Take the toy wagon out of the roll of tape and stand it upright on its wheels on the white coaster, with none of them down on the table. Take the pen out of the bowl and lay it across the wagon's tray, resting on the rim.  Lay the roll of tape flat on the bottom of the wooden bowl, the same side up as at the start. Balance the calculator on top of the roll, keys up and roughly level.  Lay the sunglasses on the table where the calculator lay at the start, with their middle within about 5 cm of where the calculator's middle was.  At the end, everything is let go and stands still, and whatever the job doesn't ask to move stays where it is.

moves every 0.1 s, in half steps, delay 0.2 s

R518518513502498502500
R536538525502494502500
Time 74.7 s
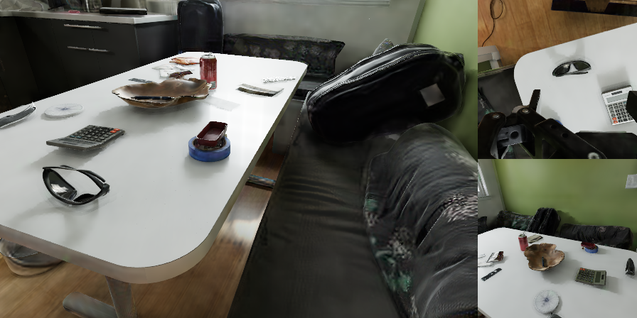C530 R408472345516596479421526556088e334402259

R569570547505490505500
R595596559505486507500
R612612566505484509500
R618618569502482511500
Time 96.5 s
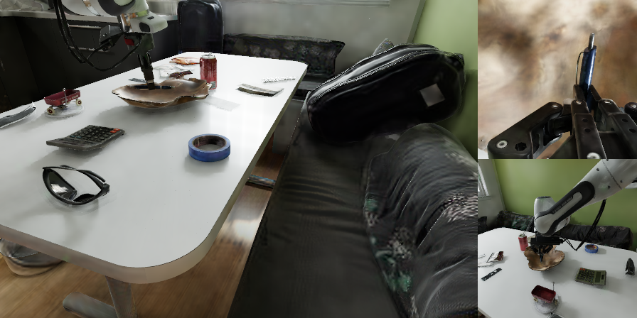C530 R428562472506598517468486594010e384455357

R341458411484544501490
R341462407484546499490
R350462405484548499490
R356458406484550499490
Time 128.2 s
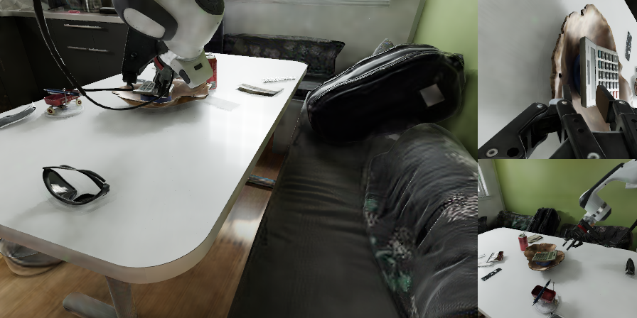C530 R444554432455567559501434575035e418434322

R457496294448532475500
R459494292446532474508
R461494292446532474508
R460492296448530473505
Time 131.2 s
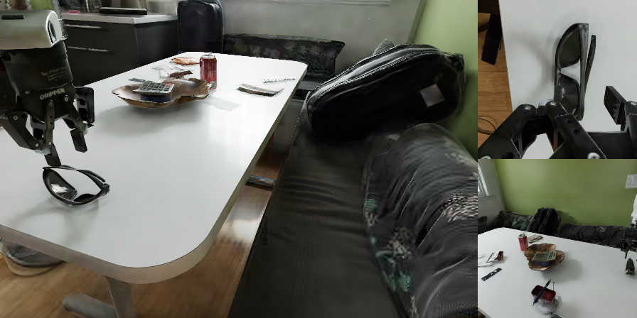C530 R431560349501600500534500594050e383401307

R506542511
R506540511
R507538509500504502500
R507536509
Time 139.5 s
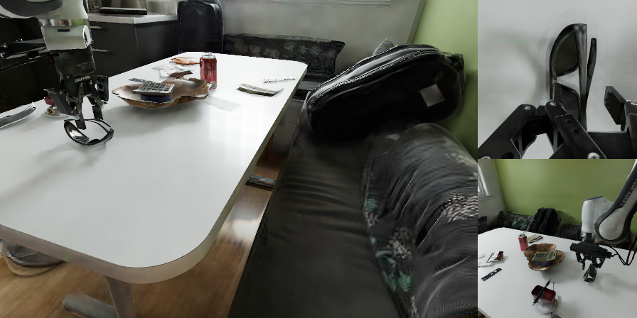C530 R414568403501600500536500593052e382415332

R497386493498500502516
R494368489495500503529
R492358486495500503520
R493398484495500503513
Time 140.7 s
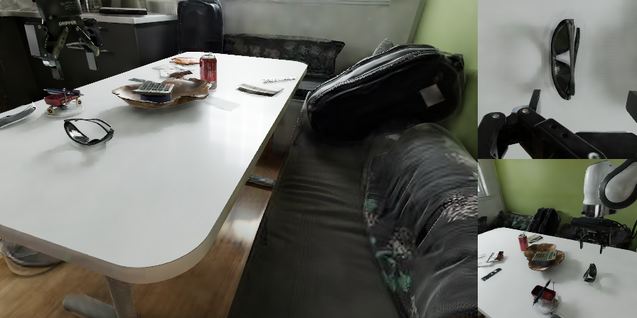C530 R413541402502600500536499593088e375404317

R503500507
R503500507
R503502507
R501502504
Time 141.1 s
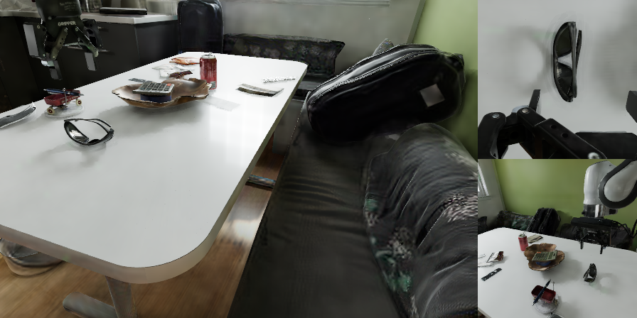C530 R413541402500600500536500593088e375404317

R502504502
hold
hold
hold
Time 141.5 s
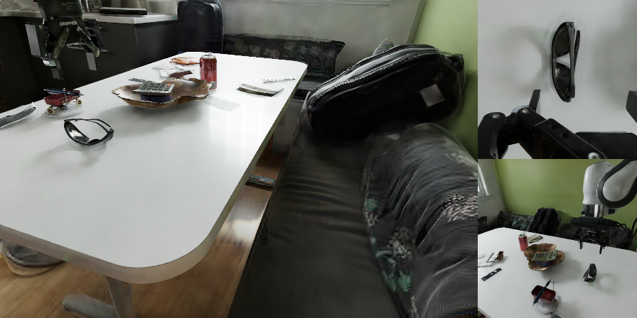C530 R413541403500600500536500593088e376404317

hold
hold
hold
hold
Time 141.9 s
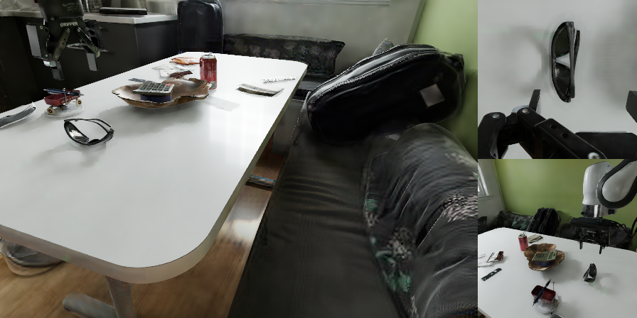C530 R413542403500600500536500593088e376404318

hold
hold
hold
hold
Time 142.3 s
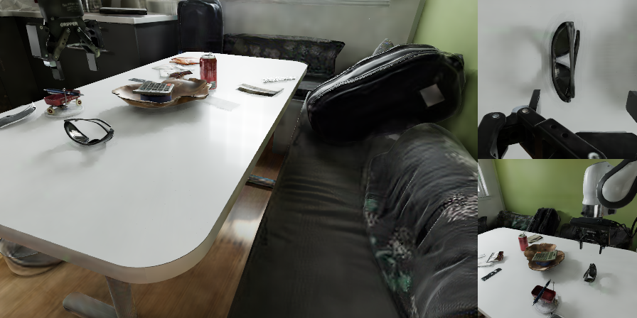C530 R413542403500600500536500593088e376404318

hold
hold
hold
hold
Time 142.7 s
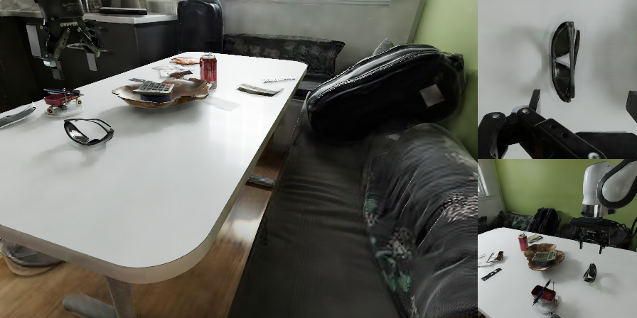C530 R413542403500600500536500593088e376404318

done
